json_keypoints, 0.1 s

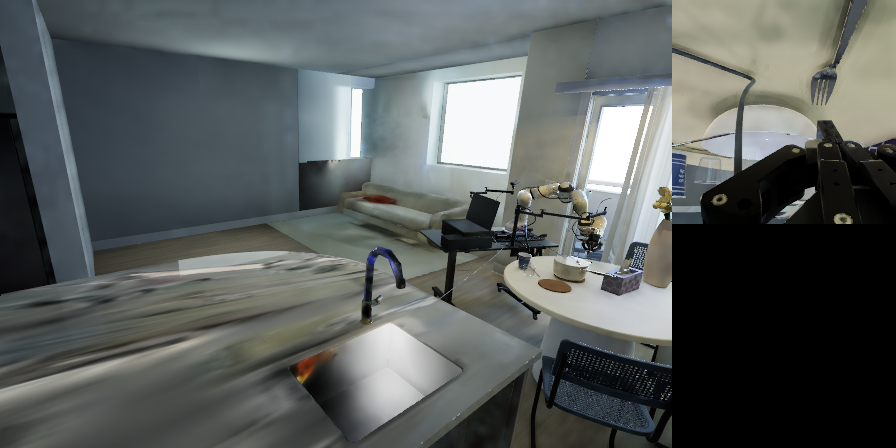R 741 28 88, 42 -61 -67, 82 57 -1, 0. Camera 2822 -2264 1034, -95 15 -28, 16 99 0
{"arm": {"points": [690.8, 101.2, 168.9, 732.8, 22.0, 88.5, 749.4, 33.6, 88.2]}}

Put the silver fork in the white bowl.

{"arm": {"points": [690.9, 101.7, 169.0, 720.6, 13.9, 88.7, 761.6, 42.6, 88.1]}}
